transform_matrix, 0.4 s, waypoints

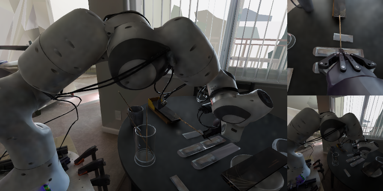R 670 -124 70, 7 58 -81, 99 -12 1, 5. Camera 52 -504 562, 51 76 -39, 83 -56 1
matrix: 0.089 0.993 0.075 0.670 0.810 -0.116 0.575 -0.124 0.580 0.009 -0.815 0.070; gripper: 0.005

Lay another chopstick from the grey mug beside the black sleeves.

matrix: 0.095 0.993 0.066 0.675 0.799 -0.116 0.590 -0.119 0.594 -0.003 -0.804 0.059; gripper: 0.000
